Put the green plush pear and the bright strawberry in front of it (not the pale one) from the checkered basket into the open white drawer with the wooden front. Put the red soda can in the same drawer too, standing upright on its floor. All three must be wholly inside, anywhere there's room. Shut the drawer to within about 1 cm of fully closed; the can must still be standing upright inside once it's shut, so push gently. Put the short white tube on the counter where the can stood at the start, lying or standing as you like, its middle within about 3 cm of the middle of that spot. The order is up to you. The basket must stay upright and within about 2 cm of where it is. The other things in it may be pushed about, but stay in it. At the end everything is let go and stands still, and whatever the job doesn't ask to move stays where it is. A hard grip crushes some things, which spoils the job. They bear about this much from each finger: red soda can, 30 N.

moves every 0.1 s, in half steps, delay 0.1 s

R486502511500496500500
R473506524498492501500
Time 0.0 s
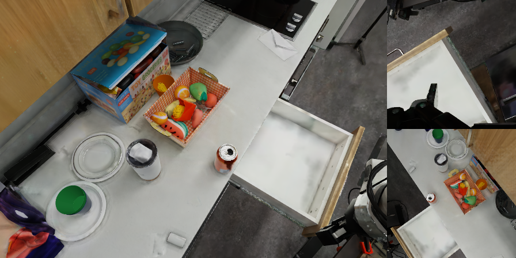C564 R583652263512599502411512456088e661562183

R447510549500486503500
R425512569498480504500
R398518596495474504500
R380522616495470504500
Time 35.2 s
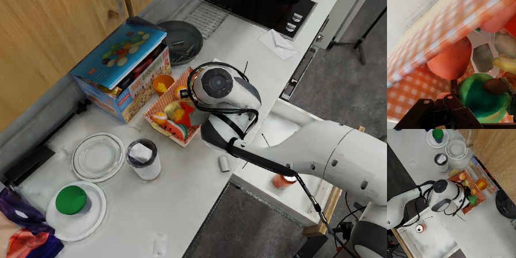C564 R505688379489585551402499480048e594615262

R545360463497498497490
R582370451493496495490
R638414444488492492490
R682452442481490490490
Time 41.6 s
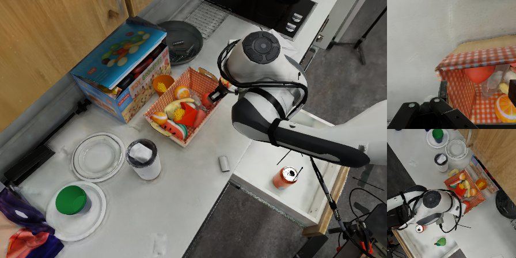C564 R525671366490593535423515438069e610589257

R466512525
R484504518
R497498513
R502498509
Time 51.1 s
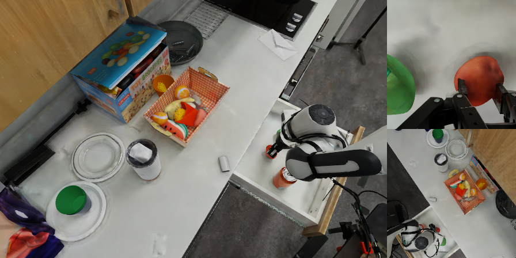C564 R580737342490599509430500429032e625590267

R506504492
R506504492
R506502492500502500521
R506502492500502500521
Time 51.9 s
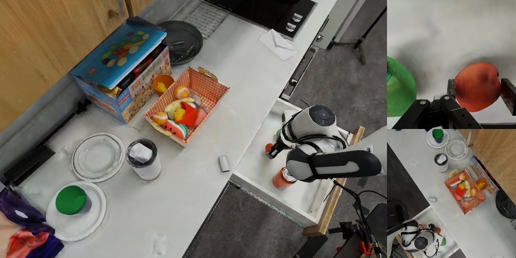C564 R581737342491599510430500429053e626589266

R502372490497498500500
R505344483497496500500
R532326461496492501500
R562320439496490501500
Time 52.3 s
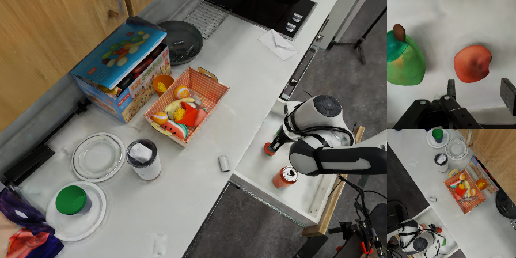C564 R580723344491599511430502428053e628582261

R612360406494488502500
R647402383494488502500
R670444364494488502500
R677470356494488502500
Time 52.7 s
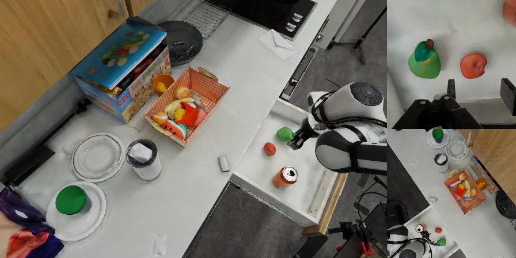C564 R591705339491599511434502425053e636570248

R671480358497488503500
R667480363500488503500
R664480369503488503500
R664478372503488503500
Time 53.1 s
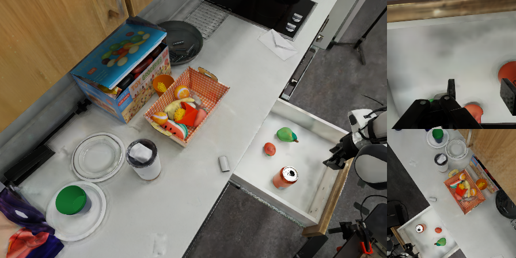C564 R621705320491599507440500420053e643562231

R650494380503490503500
R635510390504490505500
R595550417504494505500
R562586439504496505500
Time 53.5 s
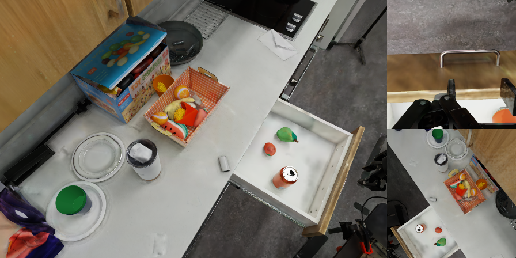C564 R644706304490599506444500417053e647559221

R528614464
R508638481
R496640493
R490634503
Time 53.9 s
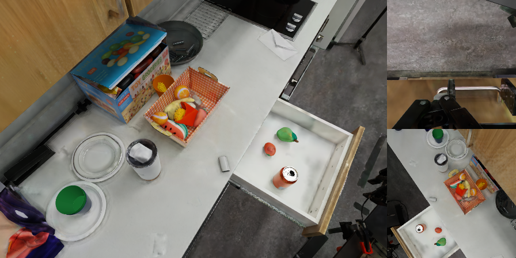C564 R651720298489599509445502417053e648562231

R483608514
R482584520
R478554523499504506500
R473532524502504506500
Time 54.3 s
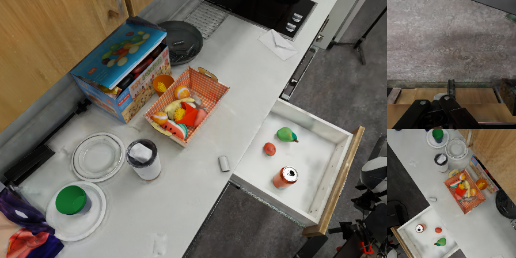C564 R651736297491599507446501416053e648571251

R466514525502502506500
R461504524
R461498524
R456496523
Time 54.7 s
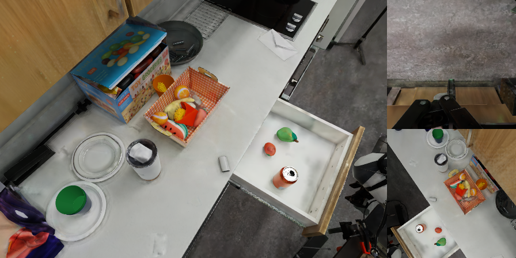C564 R649740300491599507446501416053e650575257

R455498521
R454498519
R449500523
R443502528499502506500
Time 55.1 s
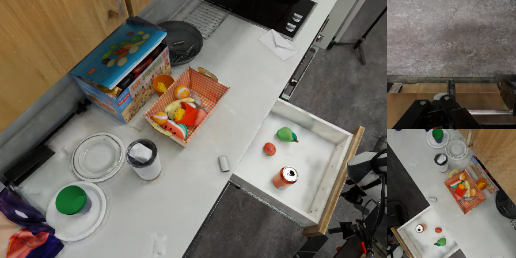C564 R644739303491599508446502416053e646575257

R425502541499502508500
R400500558502502512500
R375500574501500514500
R358498585503500516500
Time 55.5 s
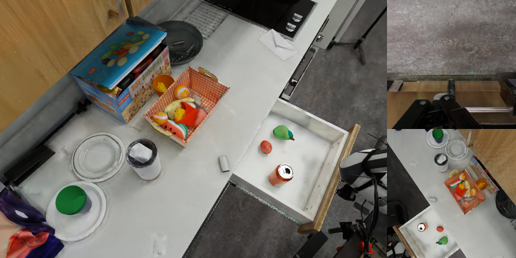C564 R640740306492599508445502416053e643576258

R350498591503500516500
R348498593504502515500
R352498590504500515500
R356498589504500515500
